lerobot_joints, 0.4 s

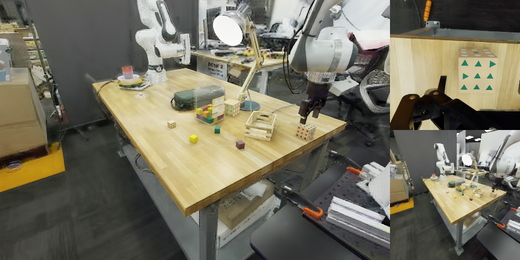R joints -17 21 -15 -146 24 166 -54, 355 -263 79, 0 0 -100, 3 100 0, 88. Camera 17 560 470, 71 -51 -49, -59 -80 -3
{"j1.pos": -16.6, "j2.pos": 21.2, "j3.pos": -15.3, "j4.pos": -146.2, "j5.pos": 23.9, "j6.pos": 165.8, "j7.pos": -53.9, "grip.pos": 100}

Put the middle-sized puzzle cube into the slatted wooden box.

{"j1.pos": -22.6, "j2.pos": 28.8, "j3.pos": -8.3, "j4.pos": -143.1, "j5.pos": 29.0, "j6.pos": 170.8, "j7.pos": -58.3, "grip.pos": 100}
